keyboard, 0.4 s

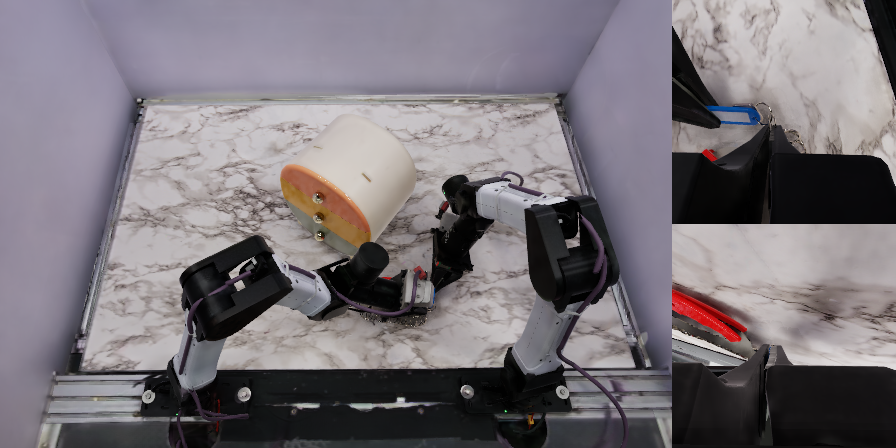R 204 940 384, -35 91 -24, 93 32 -17, 3. L 176 925 326, 93 36 -10, -13 7 -99, 5. Camera 965, 0 87 49, 100 0 0

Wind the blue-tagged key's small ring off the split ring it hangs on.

R> x3 L> x4
